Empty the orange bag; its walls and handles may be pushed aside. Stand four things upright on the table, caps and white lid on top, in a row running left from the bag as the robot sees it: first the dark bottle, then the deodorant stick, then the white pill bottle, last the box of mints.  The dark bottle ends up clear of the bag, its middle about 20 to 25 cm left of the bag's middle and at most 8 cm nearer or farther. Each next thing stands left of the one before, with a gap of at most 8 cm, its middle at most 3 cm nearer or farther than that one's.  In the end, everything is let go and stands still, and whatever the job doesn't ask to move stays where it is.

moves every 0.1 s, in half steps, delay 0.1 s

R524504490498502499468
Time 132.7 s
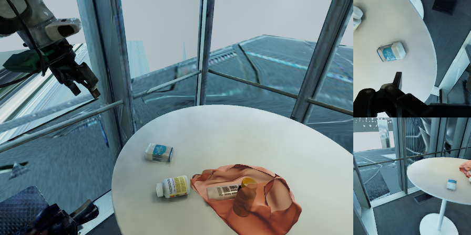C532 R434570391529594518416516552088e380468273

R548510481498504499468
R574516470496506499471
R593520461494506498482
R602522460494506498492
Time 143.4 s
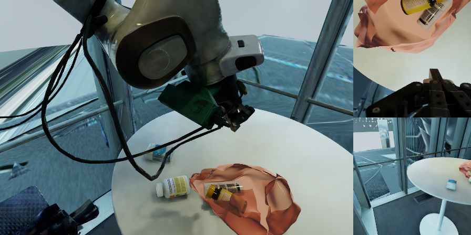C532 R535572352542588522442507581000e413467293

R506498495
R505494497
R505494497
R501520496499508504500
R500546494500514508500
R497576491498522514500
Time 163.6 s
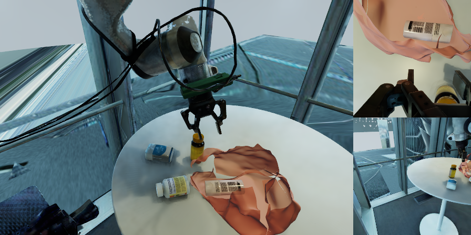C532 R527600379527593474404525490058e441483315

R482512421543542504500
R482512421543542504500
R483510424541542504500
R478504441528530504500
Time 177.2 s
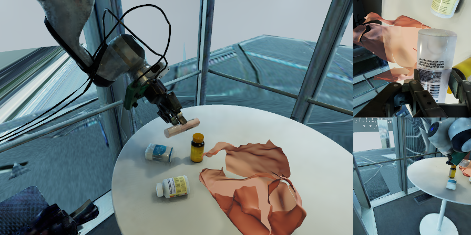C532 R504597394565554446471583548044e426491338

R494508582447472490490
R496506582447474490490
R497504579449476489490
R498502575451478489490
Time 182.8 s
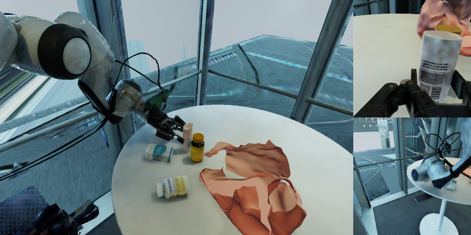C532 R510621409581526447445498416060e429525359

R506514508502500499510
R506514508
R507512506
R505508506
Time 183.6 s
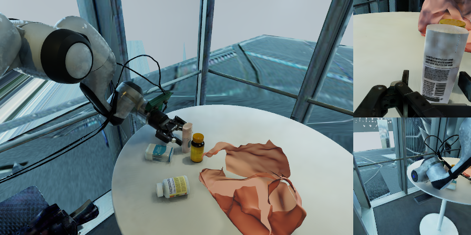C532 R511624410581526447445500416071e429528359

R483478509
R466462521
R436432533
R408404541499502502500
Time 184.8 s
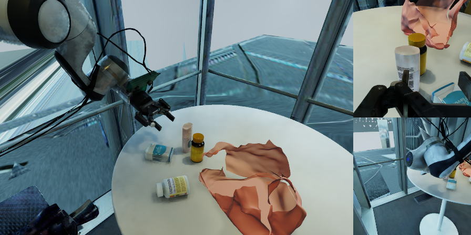C532 R491607407571543444436506423071e424506351

R460462402522512517500
R467464396526512518500
R471468395525514520500
R492470389527514521500
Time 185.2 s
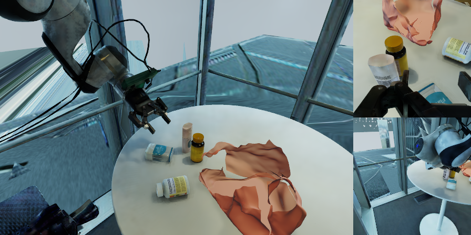C532 R488604397563555445430508429071e425494341

R507474387527514521500
R515478389528514519500
R528484394526514518466
R536488400526514518466
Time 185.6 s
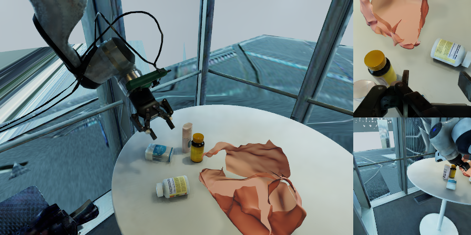C532 R492602385552568448423511437067e427484329

R543492404523512520469
R532492422518508518479
R533494424516506517489
R535494427518506518500
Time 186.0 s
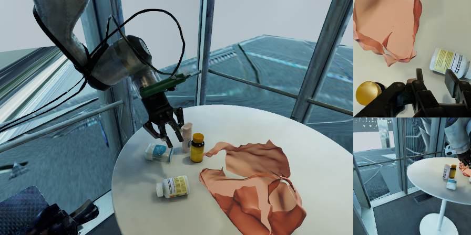C532 R501602374543577453418512445036e429479320

R540496424520508518500
R530494434516506515500
R535496433516506515500
R537500434518504518500
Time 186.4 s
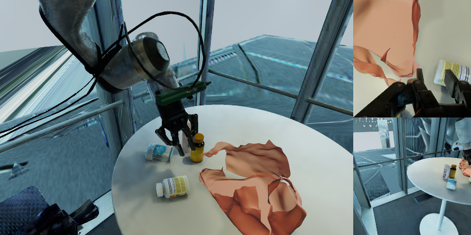C532 R510603366535584458413512451036e431477314

R542504431520506518500
R532502441514504515500
R533514447512502514500
R529524461511500514500
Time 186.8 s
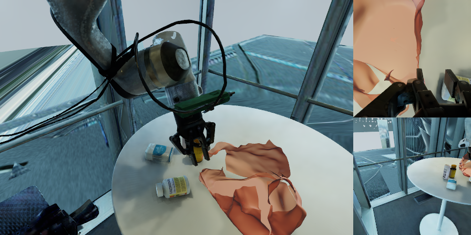C532 R519605357527590465410510457036e434477310

R526532470509500511500
R519532479505498510500
R517534486503498509500
R514532496502496507500
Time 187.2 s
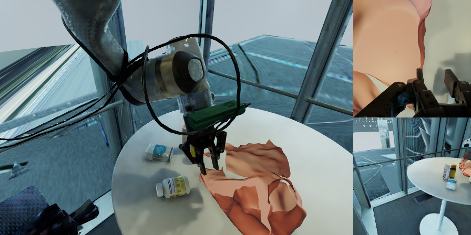C532 R524609353523592468409509460036e437479309

R513530500502496507500
R513526500502496507500
R511524499500496506500
R507516498500496506500
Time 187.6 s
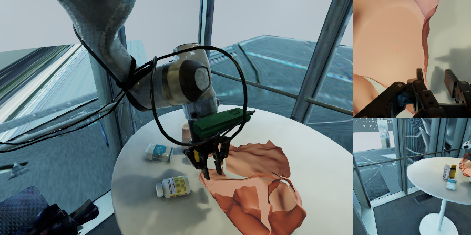C532 R526613353522592469409509460036e440481310

R507516498501496504500
R505516497501494504500
R506516495501494504500
R504514495500494506500
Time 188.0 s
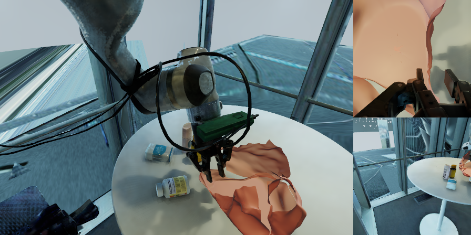C532 R528615353522593470408509461036e442482310

R501510496500494506500
R499506498501494504500
R496504499499496504500
R494502500499496504500
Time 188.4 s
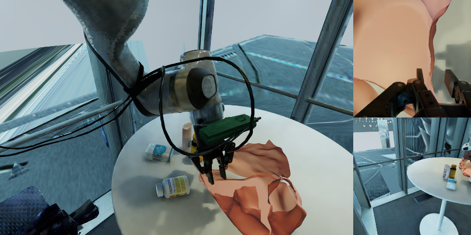C532 R529616353521593470408509461036e443483311

R494502500499496504500
R494502500499496504500
R494500498
R494500498
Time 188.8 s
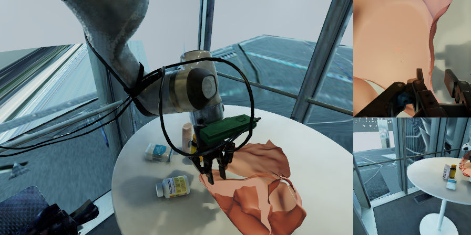C532 R529616353521593470409507459036e443483311

R496500499
R496500499
R496500499
R496500499
R496500499
R497500497
R497498497
R497498497
R500516485
R501534477
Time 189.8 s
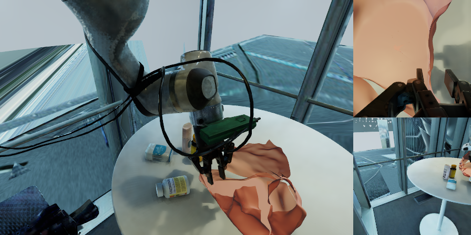C532 R528616353520593470409507459036e444483311

R505552470
R510564467
R518564474
R521560479502498494500
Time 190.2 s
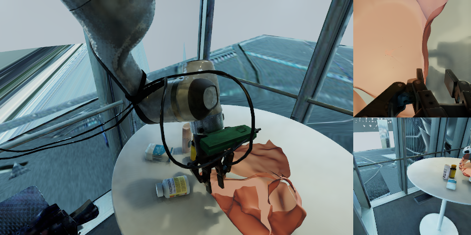C532 R527624348517594469409504460036e446485311

R523548486502498492500
R523538492502498492500
R522528496502498492500
R523520501502498492500
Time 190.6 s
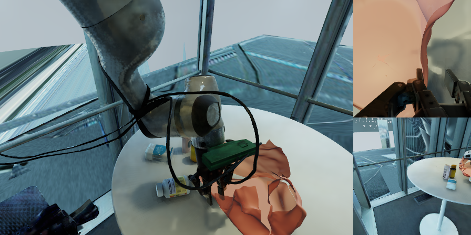C532 R528630345516594469409503459036e450488312

R522512503501498490500
R524506505501498490500
R522504504501500490464
R522502504501500490464
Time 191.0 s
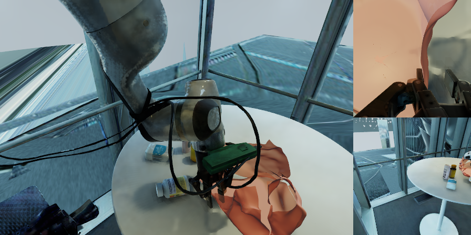C532 R528631345517594469409503459033e450489312

R520502504500500492468
R520502504500500492478
R515504505502500492488
R511504505
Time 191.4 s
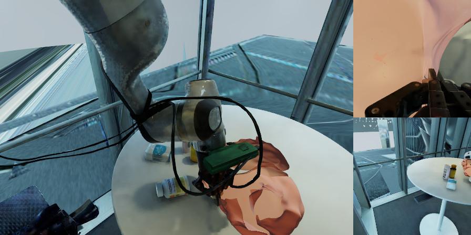C532 R530631345519593470409506459002e451489312

R505502504
hold
hold
hold
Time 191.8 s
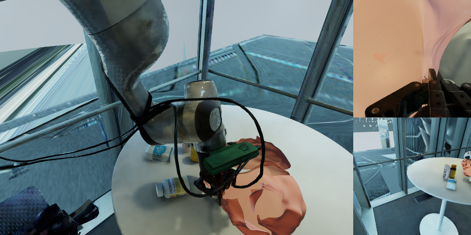C532 R531632346521593470409507459002e451489312

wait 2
R495500494499494502498
R491500489499490502498
R486500483499486502498
R482500478499482502498
R475498474499480502498
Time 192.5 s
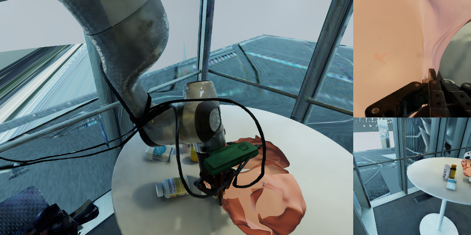C532 R531632346523593471411508456002e451489312

R471498470499480504498
R468498467498480506498
R468496467498482506498
R467496469498486506498
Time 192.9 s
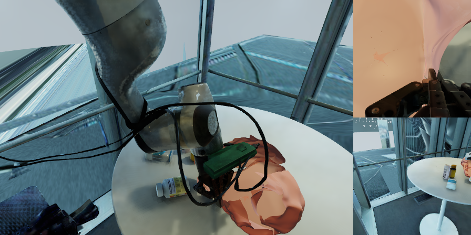C532 R531632344526593473415509448002e450488311

R469496472500490506498
R472496475500492506498
R475496478500494506498
R477496480498494506534
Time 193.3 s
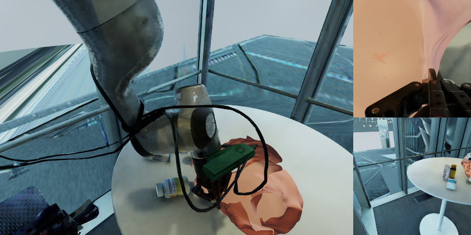C532 R529632343526593474416509446002e449487311

R479496481499496504534
R480496482499496504531
R488490486499496502521
R496486493500498500512
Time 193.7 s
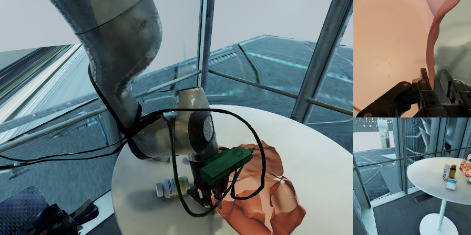C532 R527634341525593473417506445034e449487310

R501484498
R501488502
R499496504
R499502504
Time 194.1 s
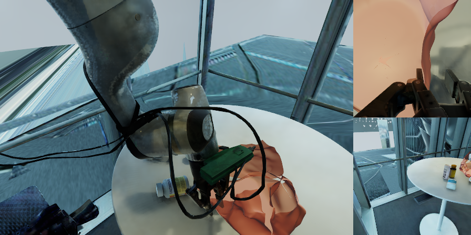C532 R527631340526593474417507444036e448486309

R499506502
R499506502
R502504501
R502504501
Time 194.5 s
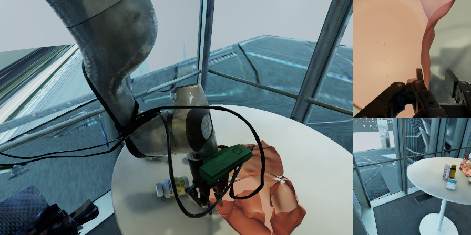C532 R526631341525593474417507444036e447485309

R495480503
R489456507
R471420514498494499500
R453388517497490497500
R432394517492476491500
R418412515489466486500
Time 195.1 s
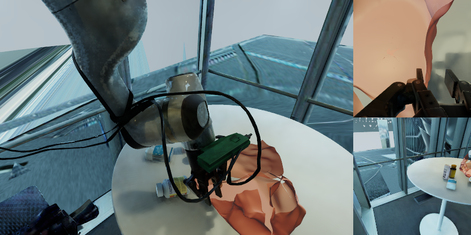C532 R524621345529592476421509440036e441480307

R411436511486456483500
R409454510487454481500
R414464514489454480500
R418466517492454479500
